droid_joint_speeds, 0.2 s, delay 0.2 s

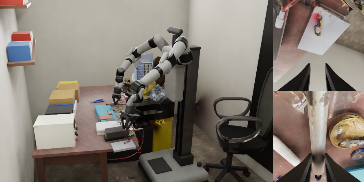R joints -46 48 -66 -103 -52 -18 -65, 425 -136 30, 16 -5 -99, 34 94 0, 20. L joints -69 39 -80 -35 -64 -44 -13, 526 435 113, 31 15 -94, -43 90 0, 22. Camera 925 1694 822, -33 -88 -34, -94 35 0

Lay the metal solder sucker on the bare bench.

[-0.07, 0.31, 0.11, 0.09, -0.01, -0.41, 0.24, 1.00, 0.00, 0.00, 0.00, 0.00, 0.00, 0.00, 0.00, 0.75]
